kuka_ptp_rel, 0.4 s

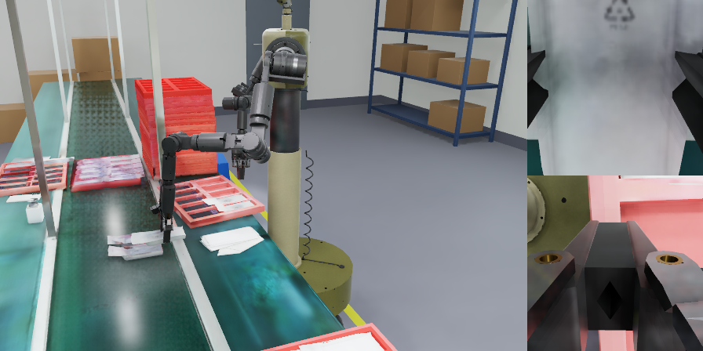R joints -60 100 18 -80 29 82 -47, 259 54 94, 1 29 -96, 85 49 16, 0. L joints -96 -54 107 -89 -33 79 -38, 469 613 66, 11 4 -99, 41 -91 1, 59. Torso joints 264. Base. Camera 9 2095 849, 7 -94 -34, -100 -7 0

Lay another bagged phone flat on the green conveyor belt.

L: PTP_REL {A1 -8.81, A2 0.84, A3 0.08, A4 23.43, A5 -3.88, A6 -13.86, A7 15.75}
L: GRIP(48.1)
SET_base({forward 0.0, left 0.0, turn_left 0.05})
